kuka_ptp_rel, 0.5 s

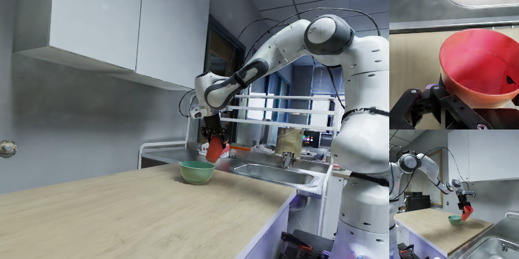R joints -29 9 17 -112 -34 118 -79, 555 -224 144, -8 -43 -90, -99 12 3, 72. Camera 79 737 269, 54 -84 -5, -84 -54 9

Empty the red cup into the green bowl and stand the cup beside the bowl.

PTP_REL {A1 8.01, A2 7.26, A3 -1.69, A4 -0.60, A5 -22.00, A6 -9.49, A7 18.93}
GRIP(32.1)
